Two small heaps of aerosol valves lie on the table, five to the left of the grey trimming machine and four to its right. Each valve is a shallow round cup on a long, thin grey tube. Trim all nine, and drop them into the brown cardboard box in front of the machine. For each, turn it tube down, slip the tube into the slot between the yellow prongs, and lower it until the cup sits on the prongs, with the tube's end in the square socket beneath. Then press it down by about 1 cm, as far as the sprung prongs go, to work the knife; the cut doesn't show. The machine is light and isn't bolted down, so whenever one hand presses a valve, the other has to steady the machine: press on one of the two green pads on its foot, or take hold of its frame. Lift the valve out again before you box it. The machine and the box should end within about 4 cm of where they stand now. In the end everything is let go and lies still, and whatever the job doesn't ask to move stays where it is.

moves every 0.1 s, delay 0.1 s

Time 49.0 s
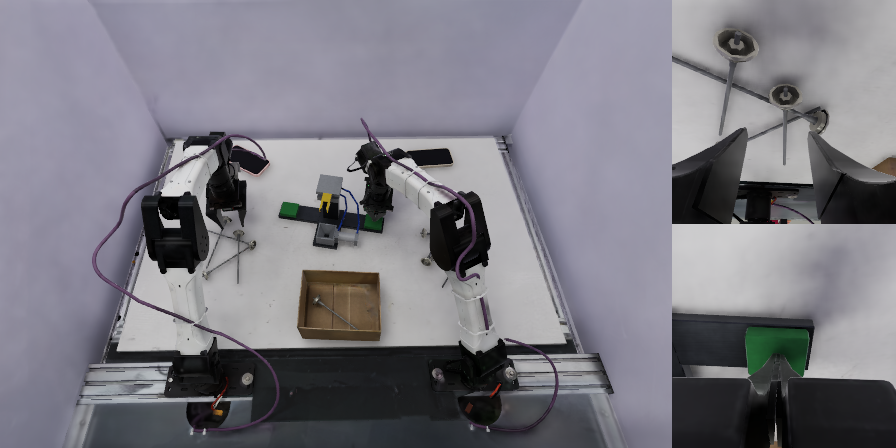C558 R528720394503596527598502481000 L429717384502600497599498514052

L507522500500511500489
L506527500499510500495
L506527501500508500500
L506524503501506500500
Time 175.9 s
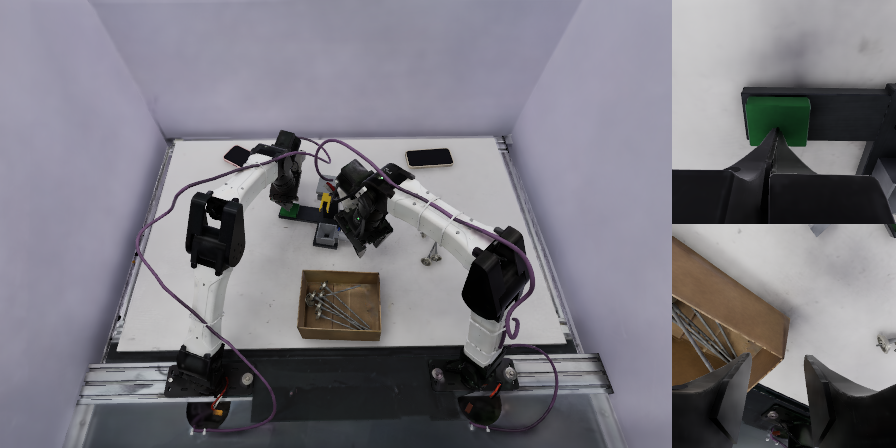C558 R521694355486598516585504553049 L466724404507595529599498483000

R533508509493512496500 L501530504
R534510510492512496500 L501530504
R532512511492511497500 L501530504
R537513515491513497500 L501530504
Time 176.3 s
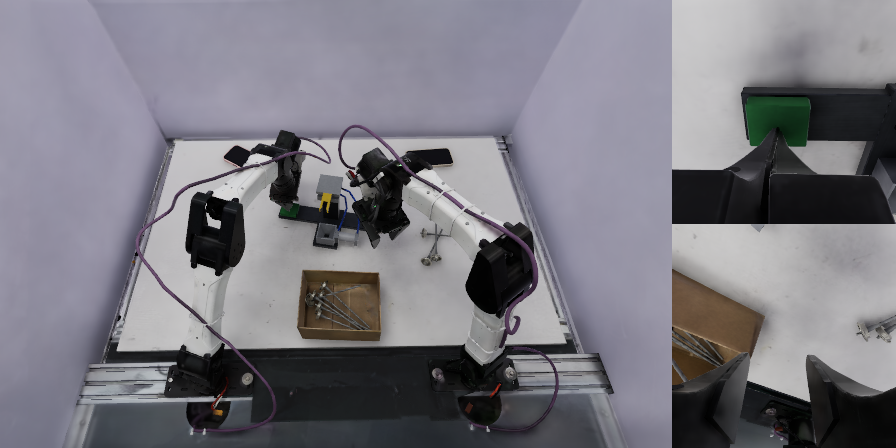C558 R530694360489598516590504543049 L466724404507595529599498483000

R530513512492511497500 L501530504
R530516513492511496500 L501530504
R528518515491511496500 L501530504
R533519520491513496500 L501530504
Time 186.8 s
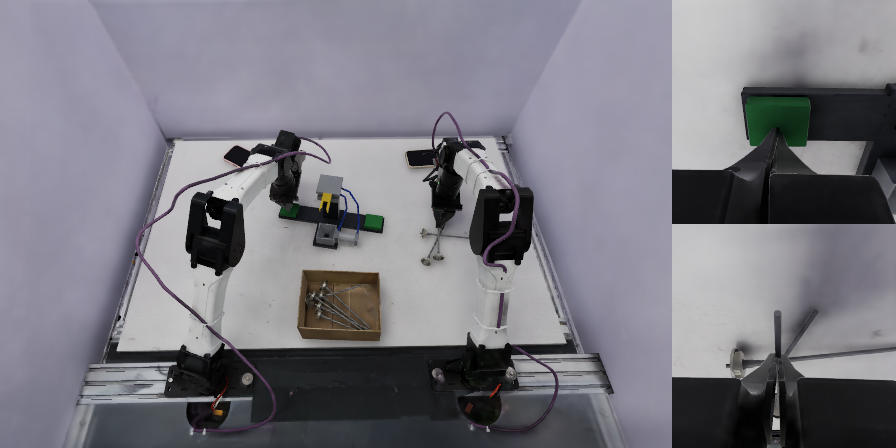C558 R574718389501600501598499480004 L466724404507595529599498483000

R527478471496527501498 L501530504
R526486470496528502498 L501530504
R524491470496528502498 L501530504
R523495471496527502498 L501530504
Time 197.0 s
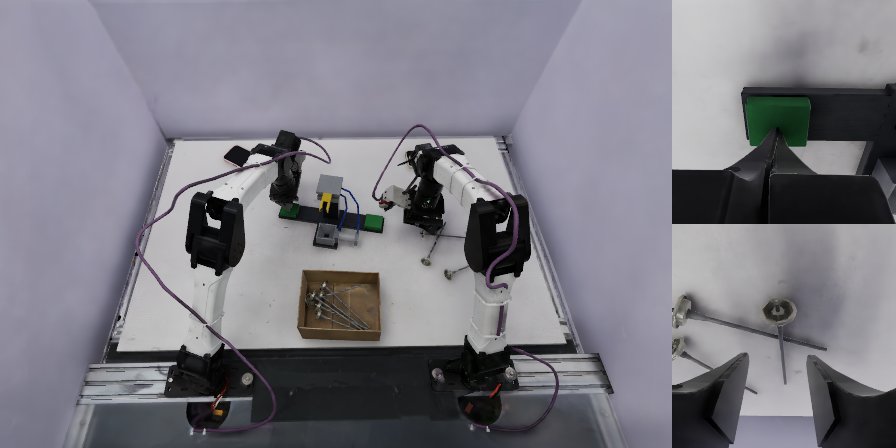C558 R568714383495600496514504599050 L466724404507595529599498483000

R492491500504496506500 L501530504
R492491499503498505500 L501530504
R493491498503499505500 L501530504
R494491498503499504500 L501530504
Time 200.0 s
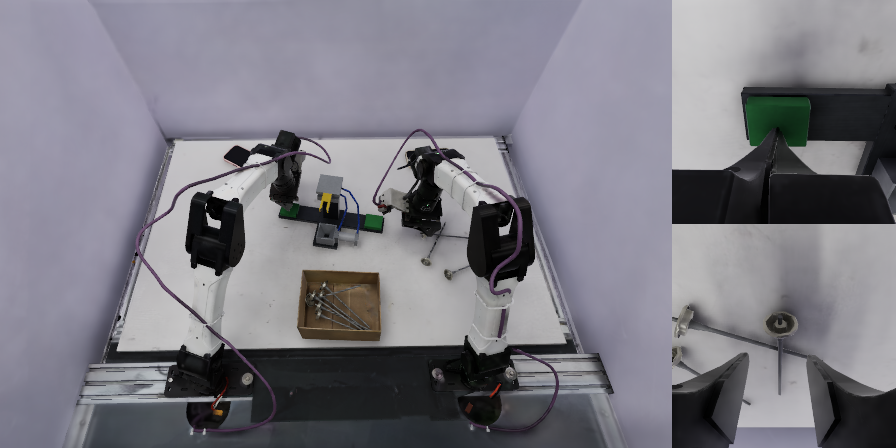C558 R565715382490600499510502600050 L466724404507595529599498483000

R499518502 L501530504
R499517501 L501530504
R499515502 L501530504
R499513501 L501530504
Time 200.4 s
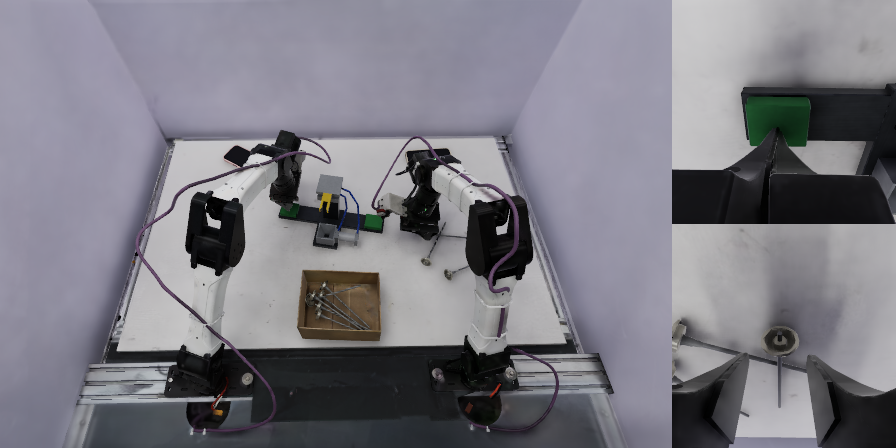C558 R565721382490600499510502600050 L466724404507595529599498483000

R499512501 L501530504
R499512500 L501530504
R499511500 L501530504
R499509500 L501530504
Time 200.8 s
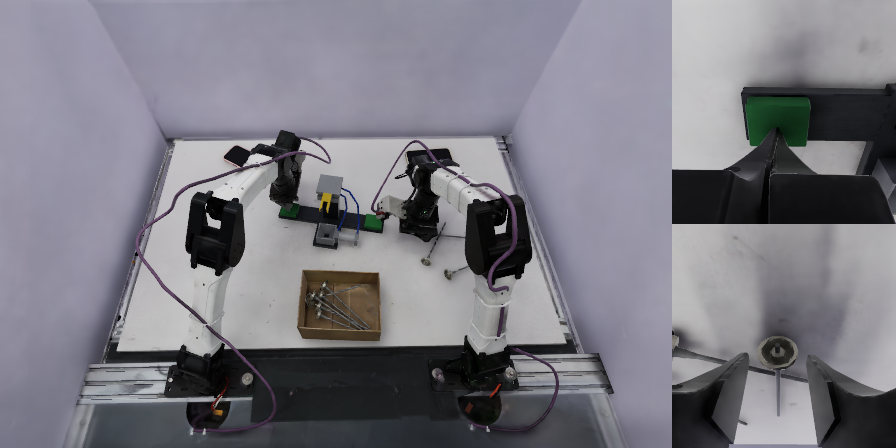C558 R565723382490600500510501600050 L466724404507595529599498483000

R500506500 L501530504
R500504499 L501530504
R500503498 L501530504
R500503498 L501530504
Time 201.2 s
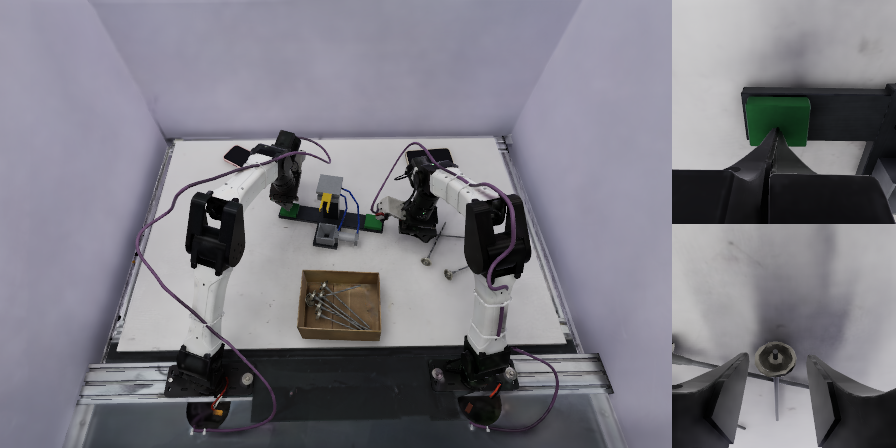C558 R565724383490600500510501600050 L466724404507595529599498483000

R500503498 L501530504
R500502499 L501530504
L501530504
L501530504
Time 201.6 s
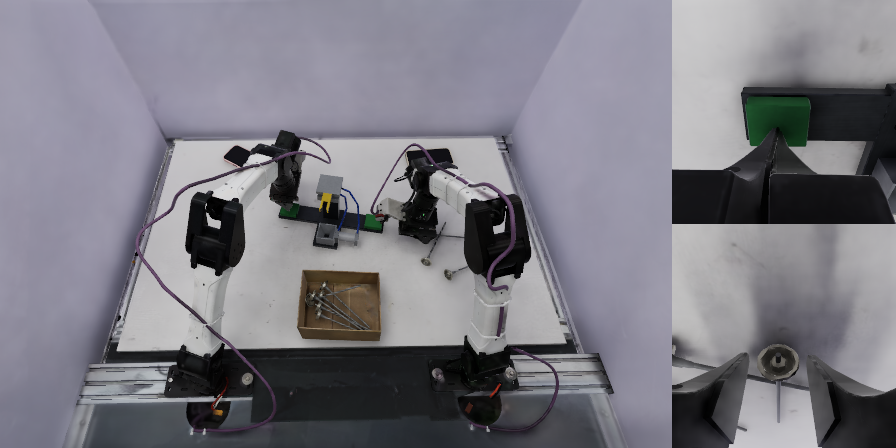C558 R565725382490600500510501600050 L466724404507595529599498483000

L501530504
L501530504
L501530504
R500500500500500500460 L501530504
R500500500500500500460 L501530504
R500500500500500500461 L501530504
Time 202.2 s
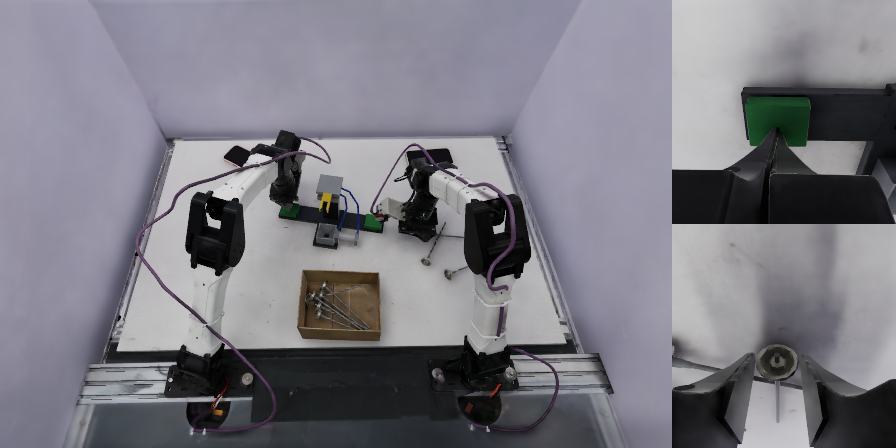C558 R565725382491600500510501600036 L466724404507595529599498483000

R500500499499500500470 L501530504
R500500499499500500470 L501530504
R500500499500500500470 L501530504
R500486501 L501530504
R501473502501501501490 L501530504
R496452502506506506490 L501530504
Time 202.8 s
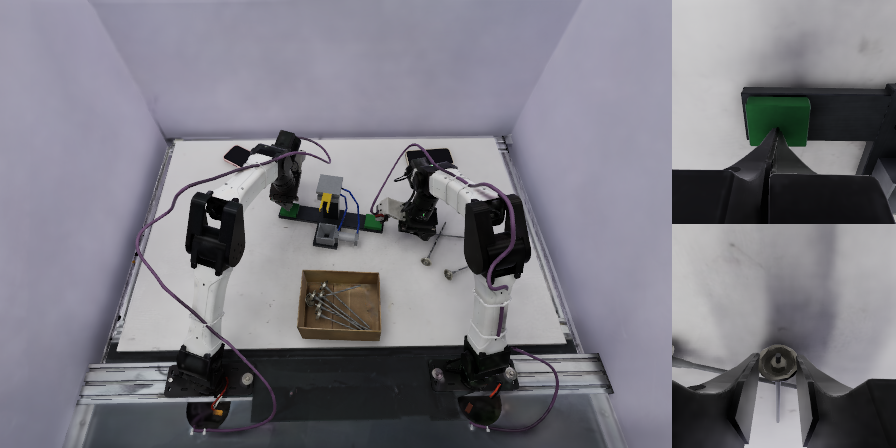C558 R565725382491600500510501600031 L466724404507595529599498483000

R490433504511510511490 L501530504
R480422500516514515490 L501530504
R480432501515511514490 L501530504
R475434499516512515490 L501530504
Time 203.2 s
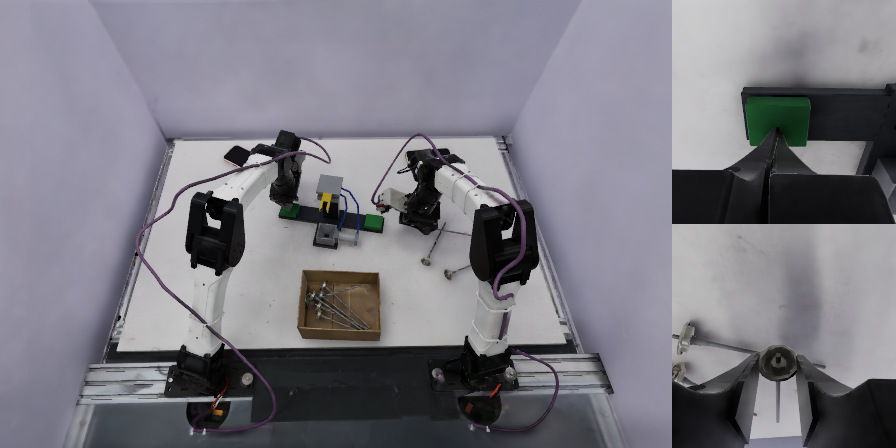C558 R563713382486599507517495598031 L466724404507595529599498483000

R469443495515513516490 L501530504
R462445492516515518490 L501530504
R458445490518516520490 L501530504
R457447490520517521490 L501530504
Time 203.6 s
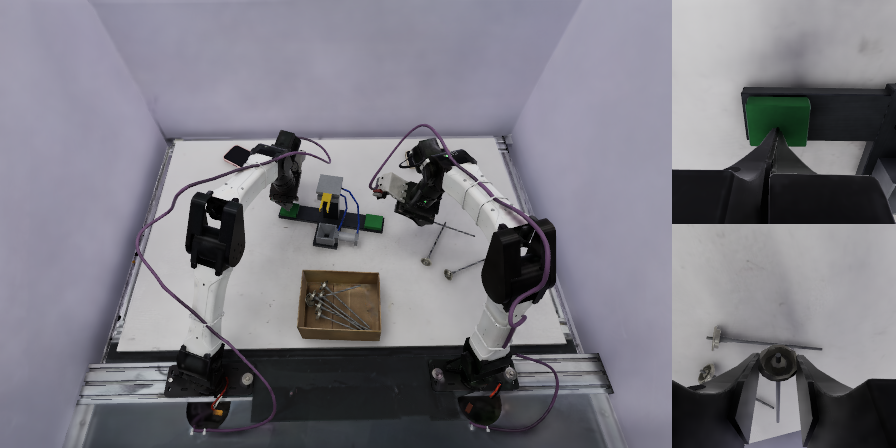C558 R556699379477595521530486594031 L466724404507595529599498483000

R457452492520518522490 L501530504
R456457495520519522490 L501530504
R457460498521520522490 L501530504
R459460500522521521490 L501530504
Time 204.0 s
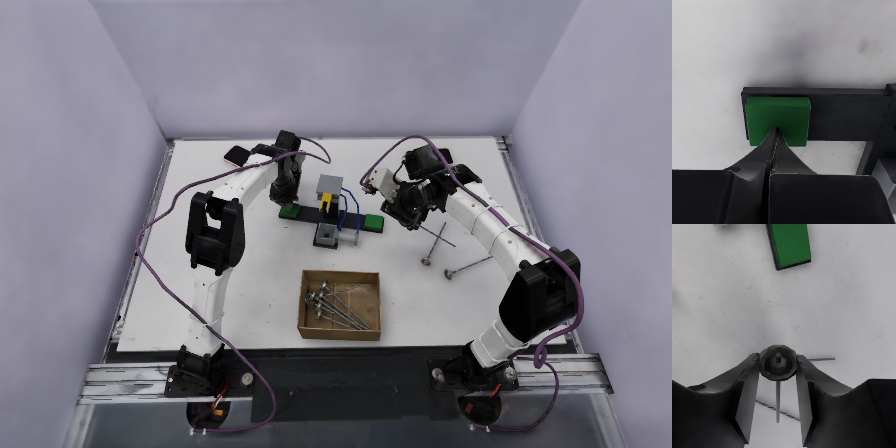C558 R541689371466585540547479586031 L466724404507595529599498483000

R462460502523521522490 L501530504
R463458503524522522490 L501530504
R464458505525522523490 L501530504
R464458506525523523490 L501530504
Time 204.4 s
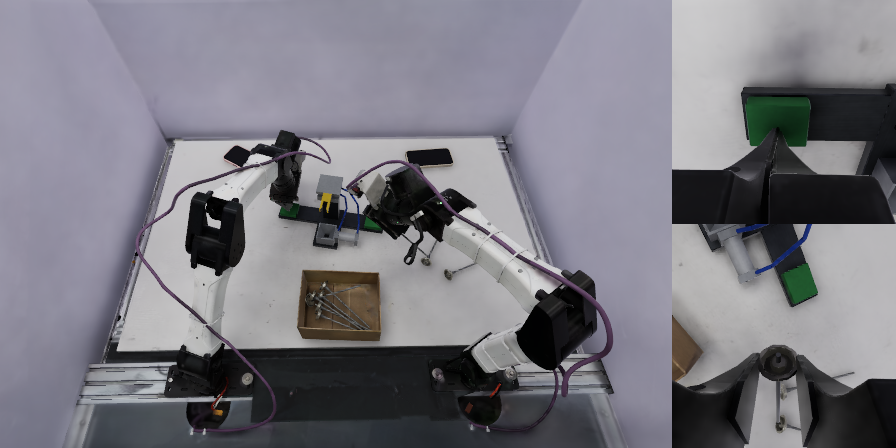C558 R530685367462574555560475576031 L466724404507595529599498483000

R465459506525523523490 L501530504
R467459507525524524490 L501530504
R469458507525524525490 L501530504
R471457507526525526490 L501530504
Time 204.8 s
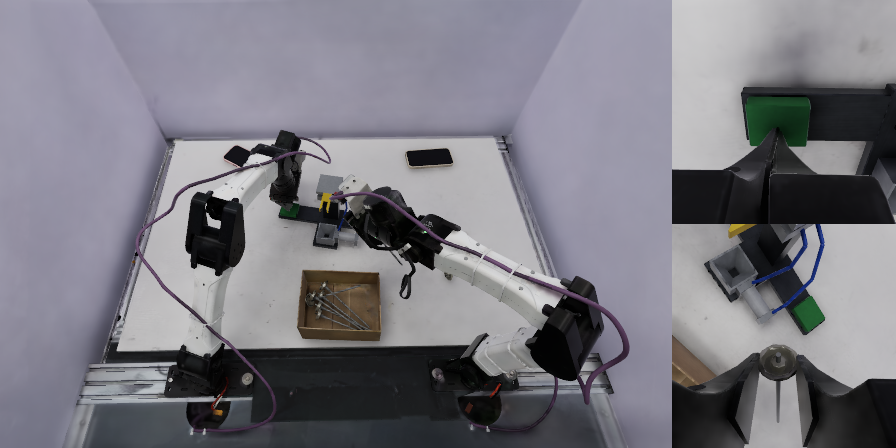C558 R518682363462559571574473562031 L466724404507595529599498483000

R472456507526525526490 L501530504
R472458507526525527490 L501530504
R473462507525525526490 L501530504
R475469507523525525490 L501530504
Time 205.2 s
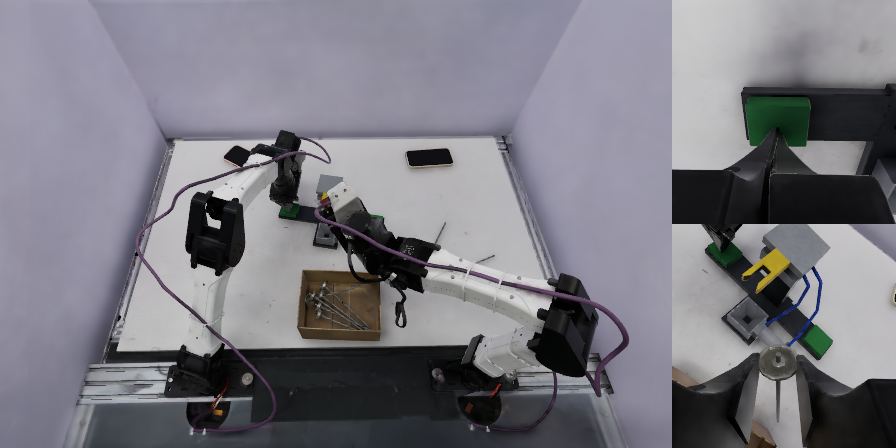C558 R507677361466538586586476544031 L466724404507595529599498483000

R485473508518520521490 L501530504
R488473508517519521490 L501530504
R491473508516517520490 L501530504
R490475507515516519490 L501530504
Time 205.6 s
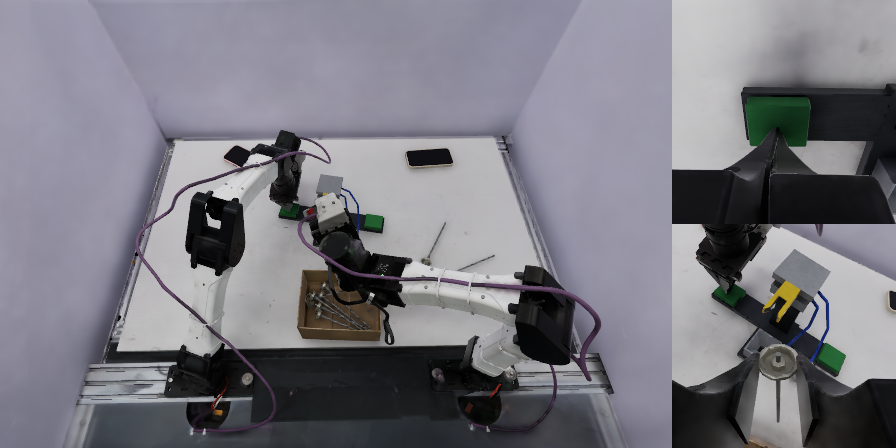C558 R499675361475521595594483529031 L466724404507595529599498483000

R491480504512513516490 L501530504
R494482504511511514490 L501530504
R497481506510511513490 L501530504
R497483507510510512490 L501530504
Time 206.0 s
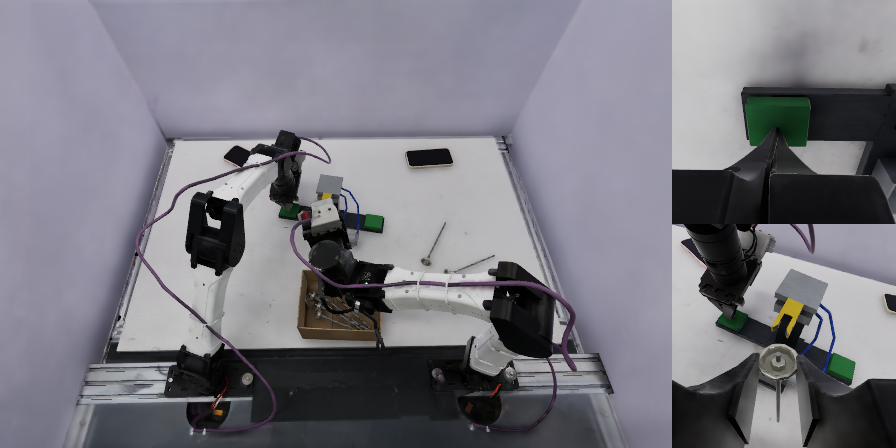C558 R494674361482510598598491518031 L466724404507595529599498483000

R496486506509509511490 L501530504
R495485505509508511490 L501530504
R495485504509508511490 L501530504
R497483503507507510490 L501530504
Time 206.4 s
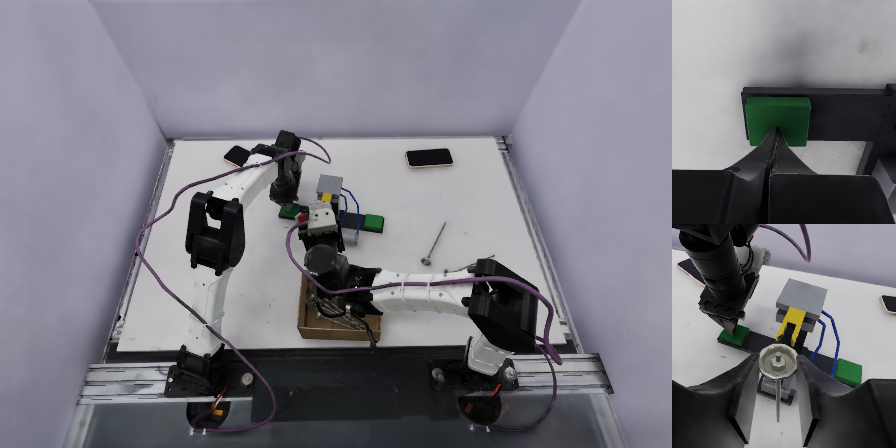C558 R491674363489502599599496511031 L466724404507595529599498483000

R500483503506505508490 L501530504
R502482503504504507490 L501530504
R502481502504503506490 L501530504
R502484502503502505490 L501530504
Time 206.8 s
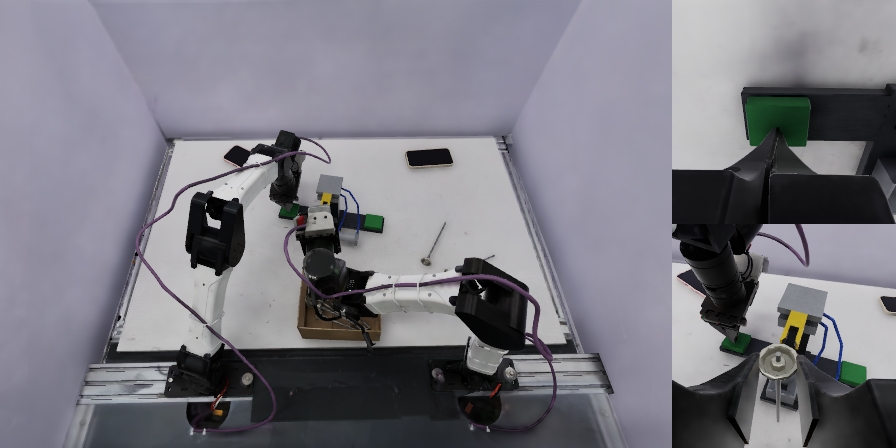C558 R491674363491500600600498509031 L466724404507595529599498483000

R501484502503502505490 L501530504
R501486502502502504490 L501530504
R500488501502501504490 L501530504
R500491501501501503490 L501530504
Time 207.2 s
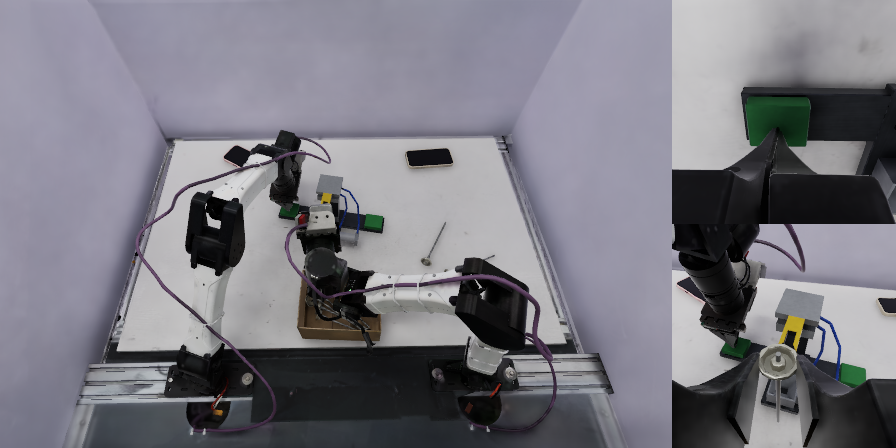C558 R491672364493498600600501507031 L466724404507595529599498483000

R499494500 L501530504
R500496500 L501530504
L501530504
L501530504
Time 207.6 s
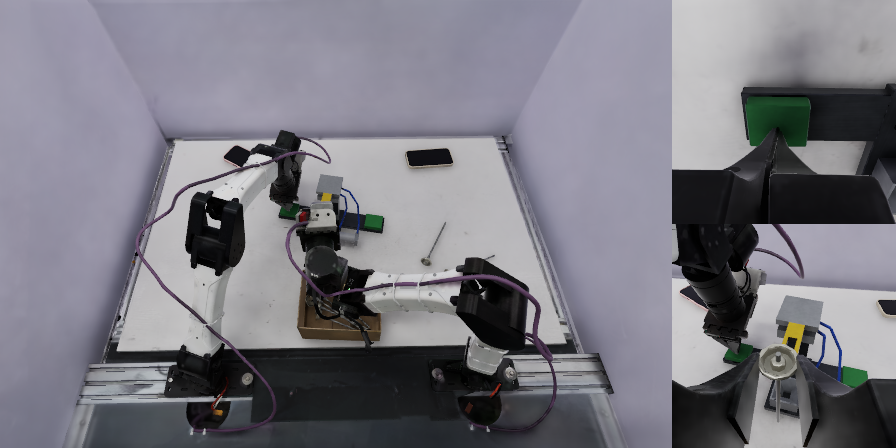C558 R491670364494497600600503506031 L466724404507595529599498483000

L501530504
L501530504
R501502506499501500490 L501530504
R502503511499502500490 L501530504
R503504520499504500490 L501530504
R505508528499506500490 L501530504
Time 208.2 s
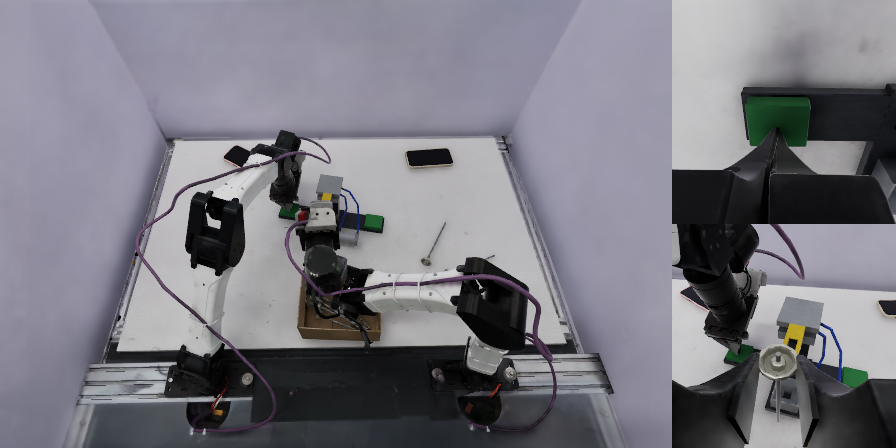C558 R491669365495496600600504505031 L466724404507595529599498483000

R505512531499507499490 L501530504
R504517528498506498490 L501530504
R502517523498505498490 L501530504
R502513520499504498490 L501530504
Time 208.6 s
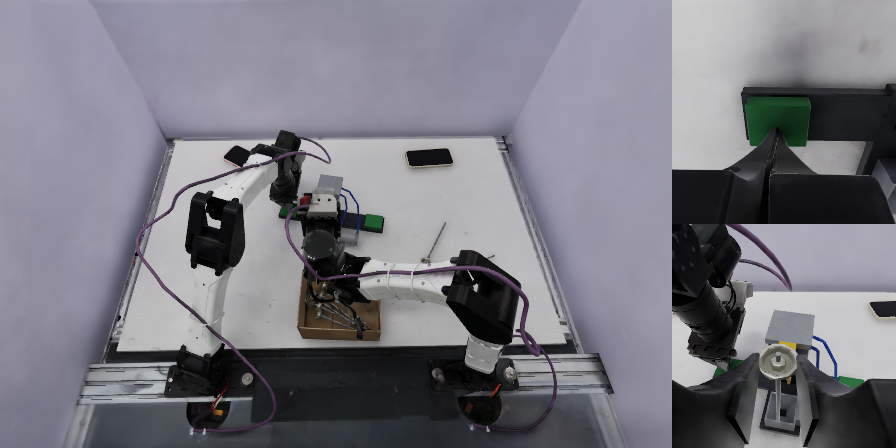C558 R493670372502496600600504498031 L466724404507595529599498483000

R502514522499504499490 L501530504
R504518524499505499490 L501530504
R503525520499504499490 L501530504
R502531514 L501530504
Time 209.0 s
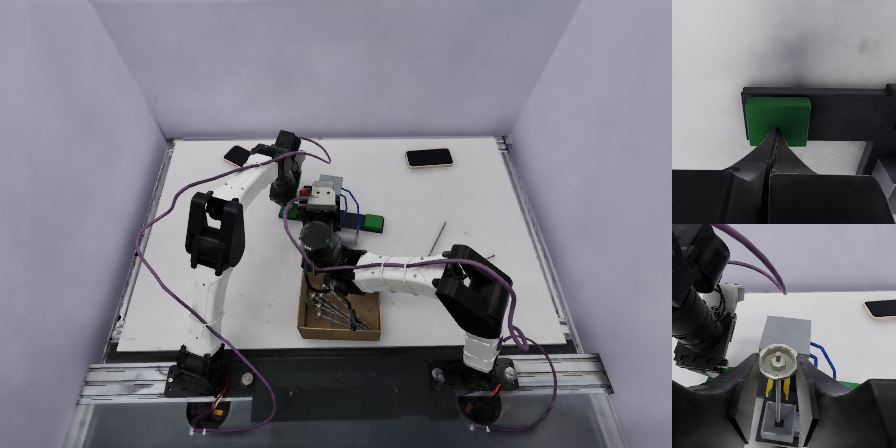C558 R493672378506497600600504494031 L466724404507595529599498483000

R501535508499501499490 L501530504
R501537505 L501530504
R504539504498501498490 L501530504
R505539503498501496490 L501530504
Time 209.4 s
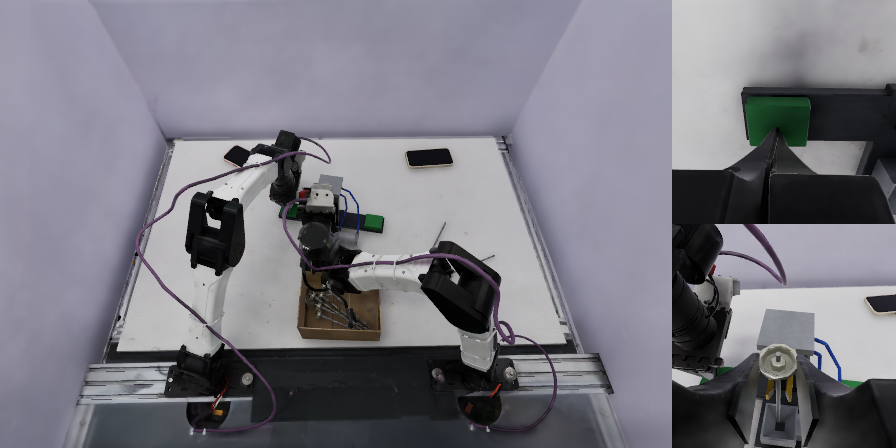C558 R493679380508497600600503492031 L466724404507595529599498483000

R506535503497500496490 L501530504
R506532502497500495490 L501530504
R506530502497500495490 L501530504
R505529502497500495490 L501530504
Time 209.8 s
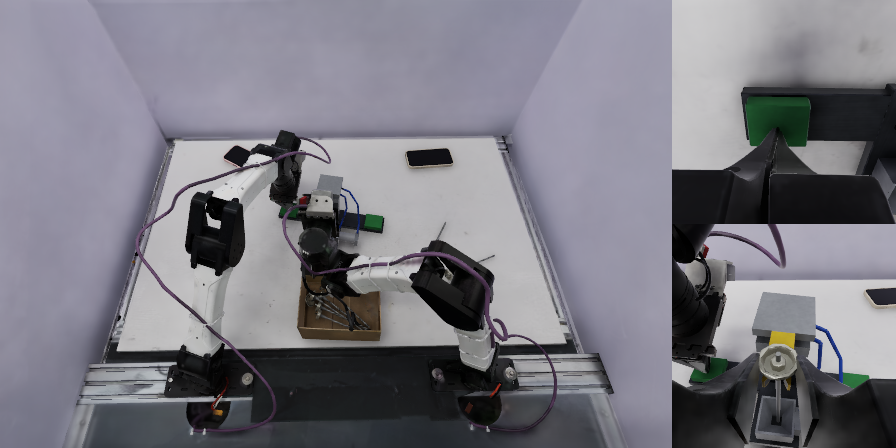C558 R493683380508498600600501492031 L466724404507595529599498483000

R506530502497500495490 L501530504
R506533502496500494490 L501530504
R507535502496500493490 L501530504
R507535502496500493490 L501530504
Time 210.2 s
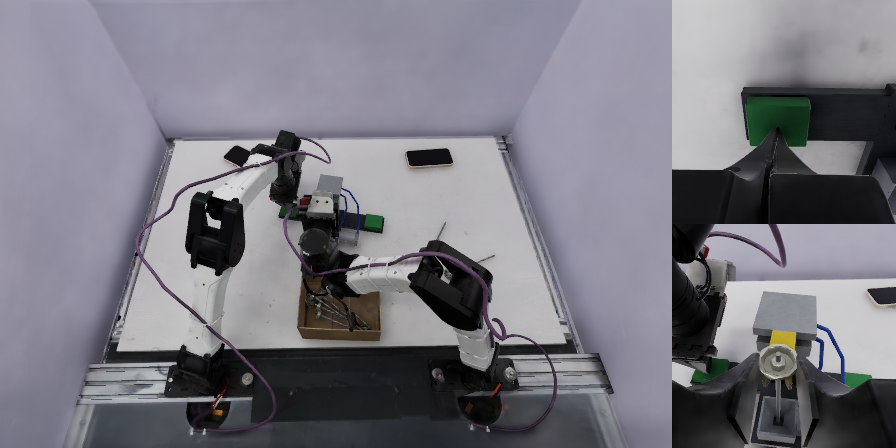C558 R493683380508497600600503492031 L466724404507595529599498483000

R507534502496500493490 L501530504
R507532501495500492490 L501530504
R507532501495500492490 L501530504
R507532502495500492490 L501530504
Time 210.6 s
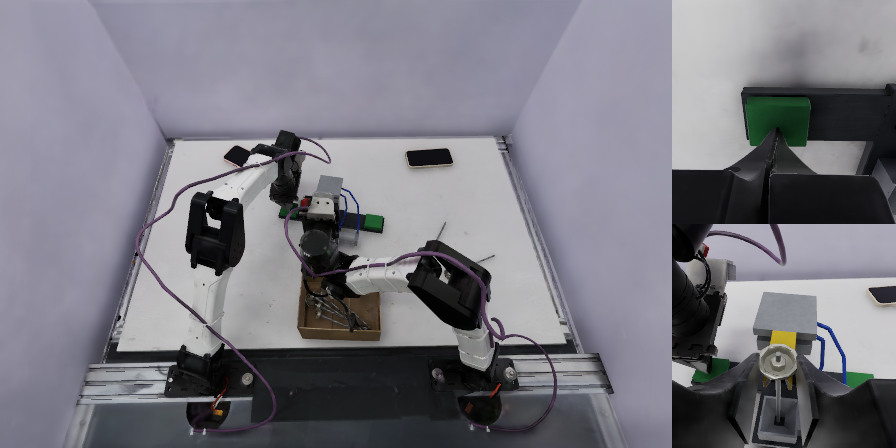C558 R493684380508497600600504492031 L466724404507595529599498483000

R507530501495500492490 L501530504
R506524501496501493490 L501530504
R506523501496501492490 L501530504
R506523501495501491490 L501530504
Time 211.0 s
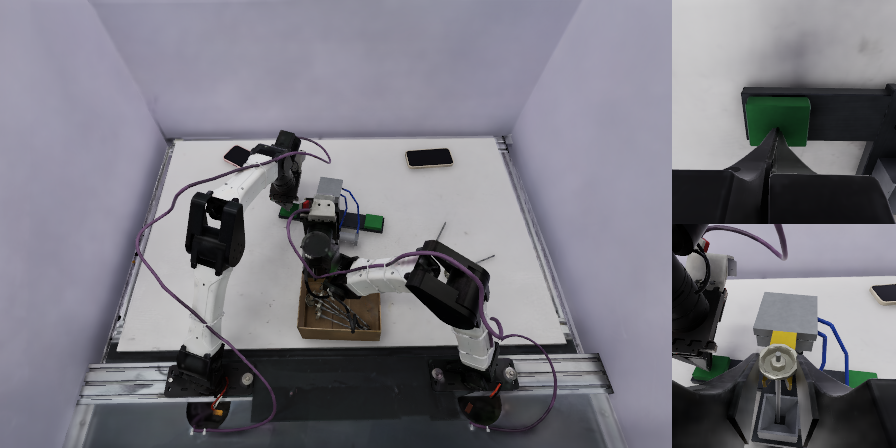C558 R493686380507497600600504493031 L466724404507595529599498483000

R506523501495501491490 L501530504
R506523501495501491490 L501530504
R505523501495501491490 L501530504
R506500501497501495490 L501530504
R506476501499501499490 L501530504
R502458499 L501530504
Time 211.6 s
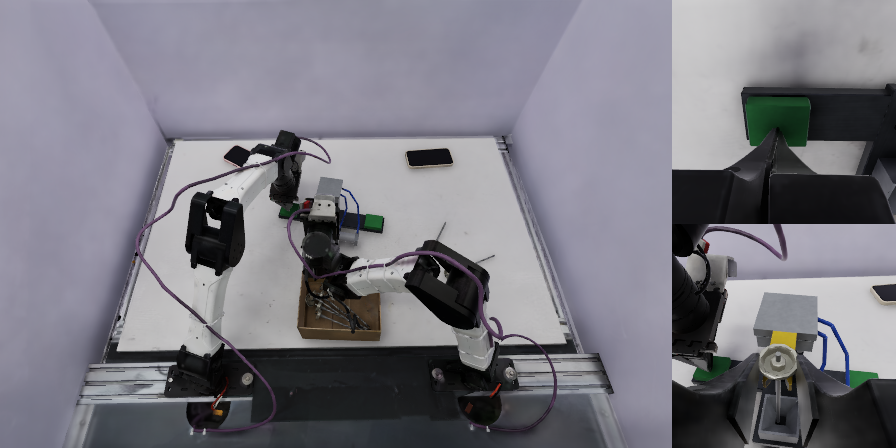C558 R493686380507497600600505493031 L466724404507595529599498483000

R499439498 L501530504
R498439495497498499490 L501530504
R499446492494495498490 L501530504
R499449485490490498490 L501530504
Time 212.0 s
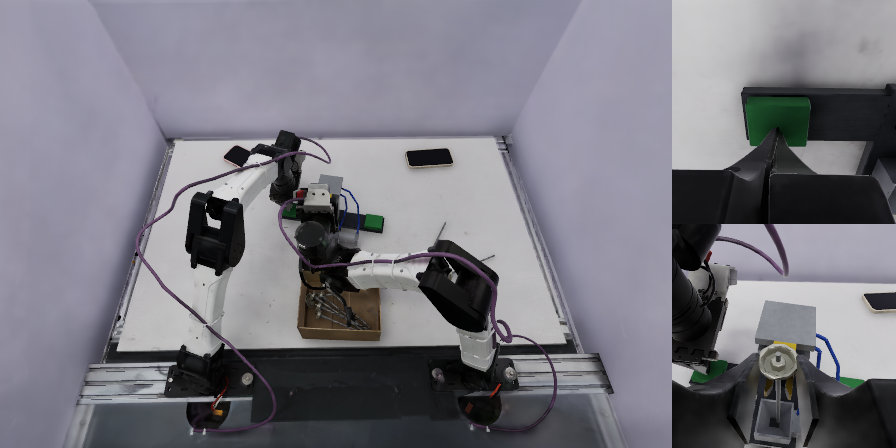C558 R493679381508501600600497493031 L466724404507595529599498483000

R497448481486486498490 L501530504
R497448475483484497490 L501530504
R498452470482483495490 L501530504
R498463463480482494490 L501530504
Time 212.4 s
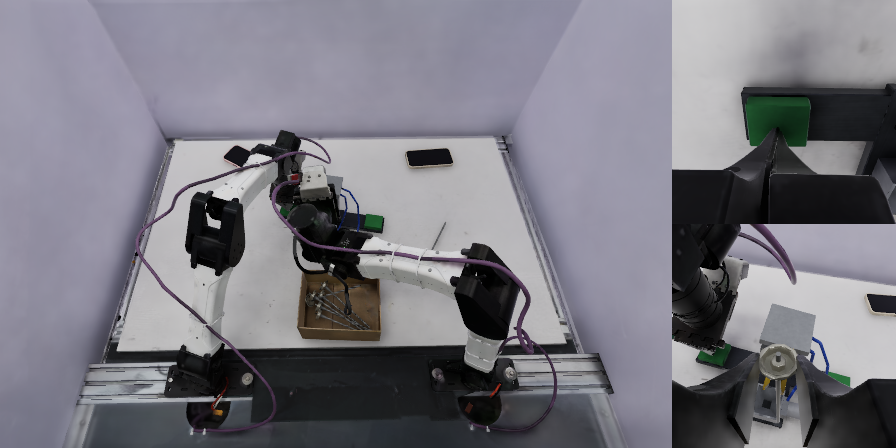C558 R492670377497515599599490504031 L466724404507595529599498483000

R497474458479481493490 L501530504
R497485455479481493490 L501530504
R496490453479481494490 L501530504
R497495454479482495490 L501530504
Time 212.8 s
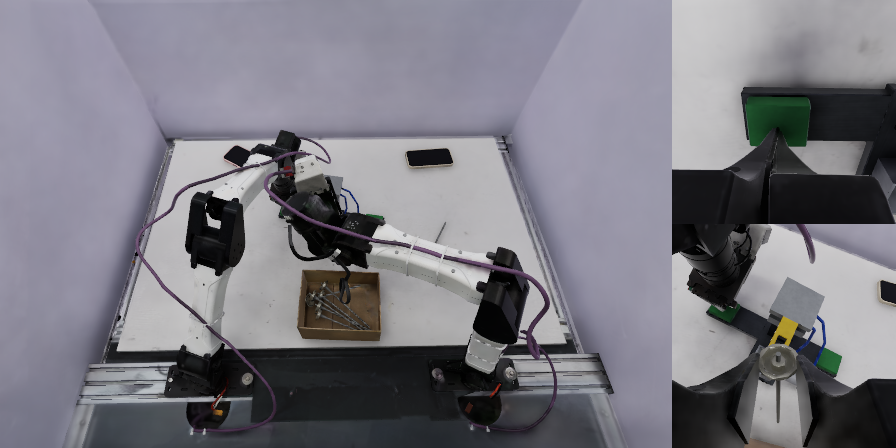C558 R492668368486537592596481522031 L466724404507595529599498483000

R497496456480482496490 L501530504
R496500459480482497490 L501530504
R495505460480482497490 L501530504
R493508462480482497490 L501530504
